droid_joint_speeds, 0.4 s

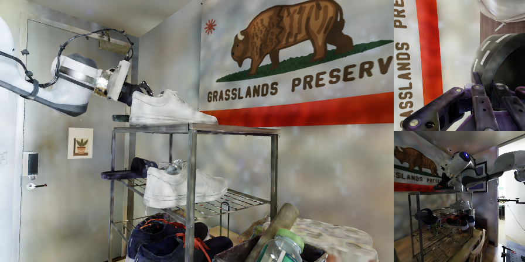R joints 6 0 20 -96 -72 139 -13, 695 226 714, 93 -24 -28, -27 4 -96, 9. Camera 276 -504 605, 64 76 2, 76 -64 3

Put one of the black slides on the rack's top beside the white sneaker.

[-0.01, 0.20, -0.04, 0.17, -0.08, 0.05, 0.01, 1.00]
